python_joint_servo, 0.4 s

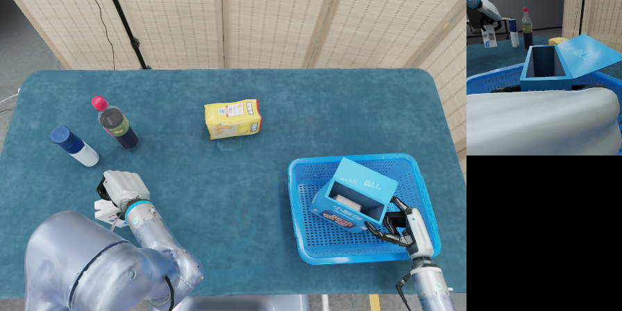R joints -21 -96 61 -89 -129 21 65, 361 -341 140, 47 88 -8, 88 -47 -3, 51, tips -14 90 121, -28 133 141, -30 78 90, -45 81 82, -56 79 62. L joints -120 -89 16 -101 -72 72 58, 364 260 149, -22 34 -91, 95 28 -12, 37, tips 9 91 118, 28 125 140, 27 77 85, 41 83 72, 57 79 64. Camera 229 -7 838, 36 0 -93, 2 -100 1
right.servo_j([-0.375, -1.677, 1.062, -1.552, -2.251, 0.362, 1.135])
right.gripper.move(0.051)
right.move_thumb(-0.014, 0.090, 0.121)
right.move_index(-0.028, 0.133, 0.141)
right.move_middle(-0.030, 0.078, 0.090)
right.move_ring(-0.045, 0.081, 0.082)
right.move_little(-0.056, 0.079, 0.062)
left.servo_j([-2.098, -1.556, 0.282, -1.762, -1.265, 1.258, 1.010])
left.gripper.move(0.037)
left.move_thumb(0.009, 0.091, 0.118)
left.move_index(0.028, 0.125, 0.140)
left.move_middle(0.027, 0.077, 0.085)
left.move_ring(0.041, 0.083, 0.072)
left.move_little(0.057, 0.079, 0.064)

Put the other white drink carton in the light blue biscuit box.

right.servo_j([-0.375, -1.677, 1.062, -1.553, -2.251, 0.361, 1.134])
right.gripper.move(0.003)
left.servo_j([-2.132, -1.406, 0.203, -1.776, -1.253, 1.180, 1.081])
left.gripper.move(0.000)
left.move_thumb(0.009, 0.090, 0.119)
